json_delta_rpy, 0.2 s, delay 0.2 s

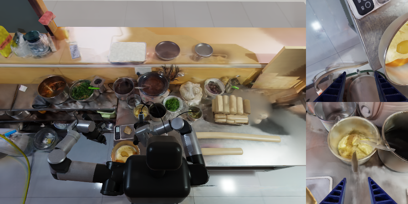R 432 95 124, 73 7 -68, 10 -99 0, 37. L 250 385 139, -8 -24 -97, -32 -91 25, 48. Camera -88 37 1372, 49 -2 -87, 0 -100 2

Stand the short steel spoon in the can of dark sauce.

{"right": {"position": {"x": 13.5, "y": 3.1, "z": -15.7}, "rotation": {"roll": -0.2, "pitch": -0.4, "yaw": 0.9}, "grip": 0.35}, "left": {"grip": 0.48}}
